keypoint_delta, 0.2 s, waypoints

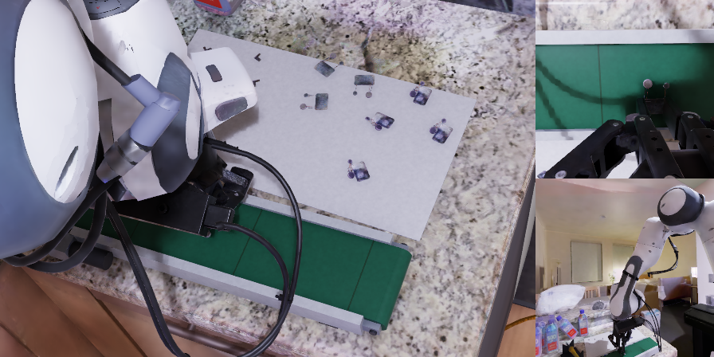R -200 812 474, 1 100 0, -93 1 37, 21. Camera 863, -14 84 52, 99 16 0

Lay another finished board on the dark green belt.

R498503495480501508518500493
